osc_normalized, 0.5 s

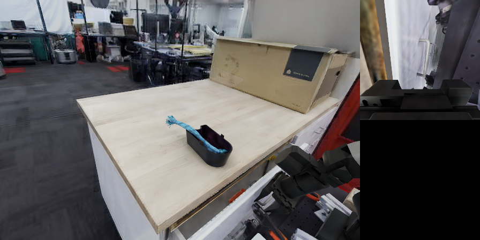R 212 101 -91, 44 -1 -90, -89 -11 -43, 35. Camera 98 558 393, 69 -55 -48, -59 -80 8

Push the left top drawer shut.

[-0.018, -0.009, -0.010, -0.006, 0.014, -0.015, 0.07]
